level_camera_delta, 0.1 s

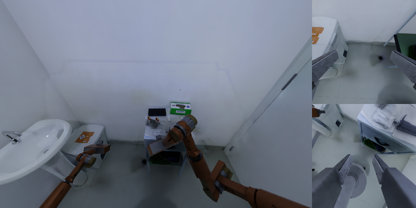R 21 538 296, -16 92 35, 90 0 43, 32. L -449 824 477, 2 72 70, 100 -1 -2, 84. Base. Camera 714, 0 61 79, 100 0 0

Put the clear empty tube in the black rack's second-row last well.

R500500500500500500499 L500500500500500500500 B510498502
